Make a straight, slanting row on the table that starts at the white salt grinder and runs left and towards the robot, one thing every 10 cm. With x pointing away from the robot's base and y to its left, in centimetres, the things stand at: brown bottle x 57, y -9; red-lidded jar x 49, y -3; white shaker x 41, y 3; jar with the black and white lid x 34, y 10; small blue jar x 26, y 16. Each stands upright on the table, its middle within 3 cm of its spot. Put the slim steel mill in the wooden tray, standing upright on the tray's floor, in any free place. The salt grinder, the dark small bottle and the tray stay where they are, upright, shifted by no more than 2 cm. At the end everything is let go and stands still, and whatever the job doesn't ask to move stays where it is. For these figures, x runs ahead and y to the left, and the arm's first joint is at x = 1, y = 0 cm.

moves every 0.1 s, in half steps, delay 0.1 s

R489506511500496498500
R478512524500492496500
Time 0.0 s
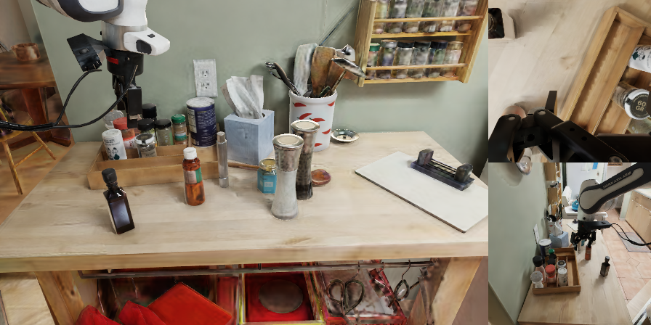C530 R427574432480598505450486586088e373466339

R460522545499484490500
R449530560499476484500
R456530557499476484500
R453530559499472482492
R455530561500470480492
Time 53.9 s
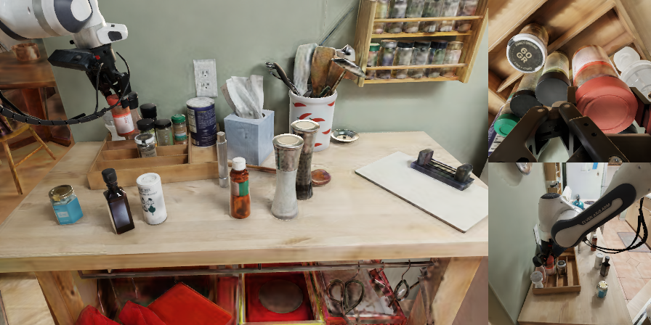C530 R407575477509598515414500551055e379470357

R507356462
R517404435
R529450416
R528486424
R536516417
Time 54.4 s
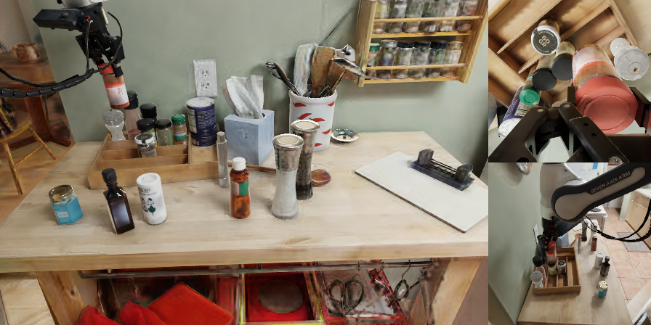C530 R409556471509598516414500551055e374467348

R539532413
R543540407500498500490
R538532423
R544532427
R548532429506500498490
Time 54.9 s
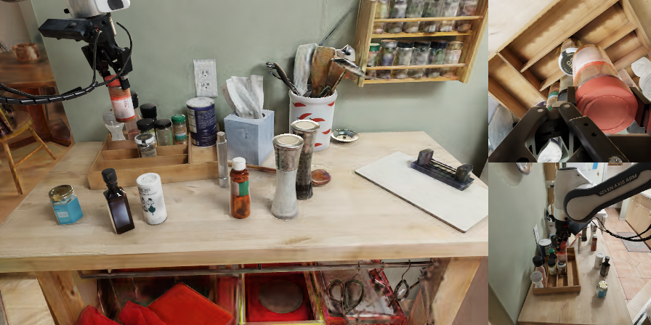C530 R417561459508599512413501550055e371466342

R556536426506500498490
R547530435506500498490
R547528439506500496490
R547524441508500497490
R551526440508500497490
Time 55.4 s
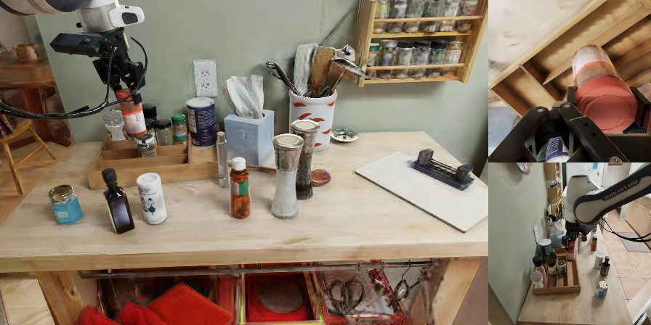C530 R427568448508599512413500550055e371466339

R555528438506500498490
R557528436506500498490
R557528438506500498490
R555528440506500496490
R555528442506500496490
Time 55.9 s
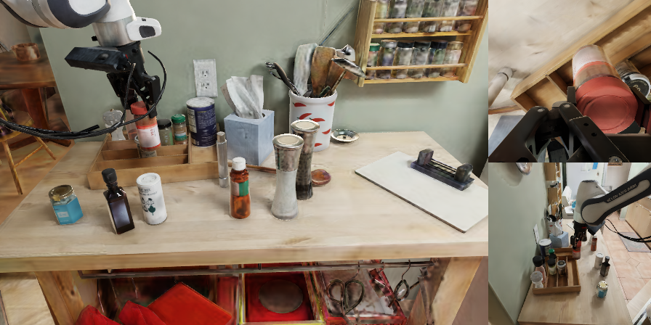C530 R438574438507599513413500550055e372466337

R557530438506500496490
R559534436506500498490
R563536433
R550532446
R550534446
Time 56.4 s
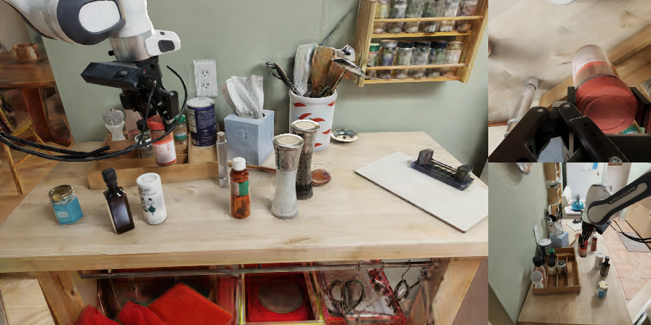C530 R449579427507599513413500550055e374466337

R550538444
R557542438
R546536447
R546540445
R546542443
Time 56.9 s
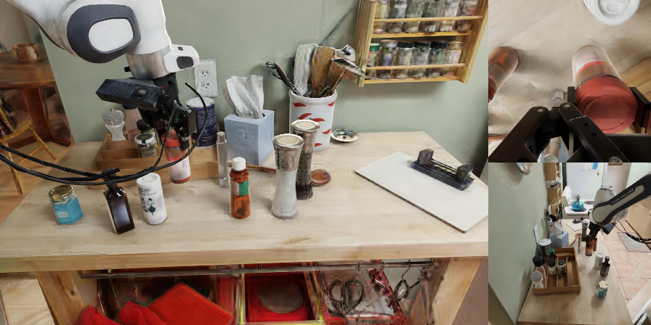C530 R458584418507599514413499550055e376466337

R551546436
R542538447
R538542451
R531542460
R529544462
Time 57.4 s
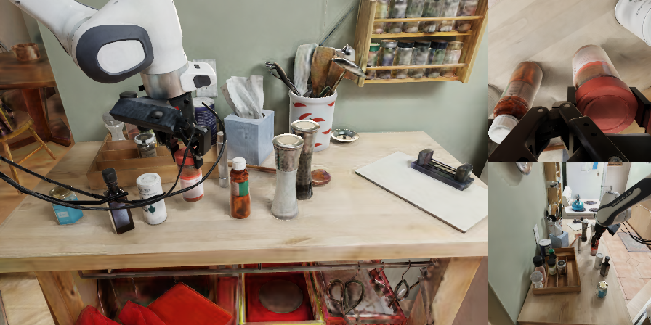C530 R466590408507599514413499550055e380466338

R527542466
R518530473
R511528483
R507528488
R505528492
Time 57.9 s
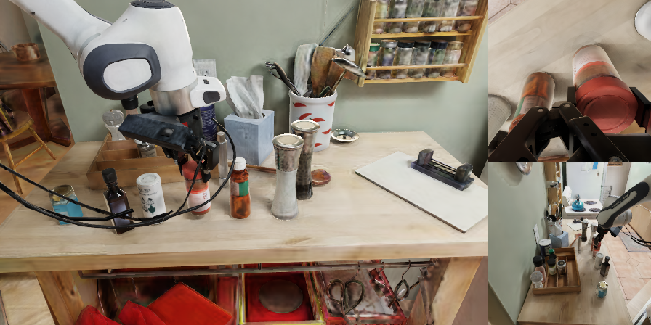C530 R469595404506599514413499549055e383467340

R505530490
R503526490
R496520494
R490512495
R488508497
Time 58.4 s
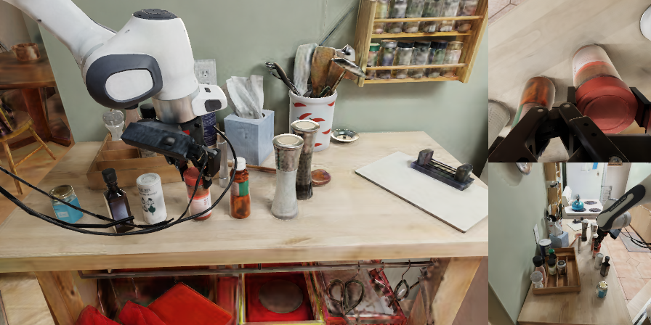C530 R470599403506599514413498549055e385468342

R490504499502500494533
R490504499502500494533
R492502501502500494533
R490502499502500496525
R490504497502500496516
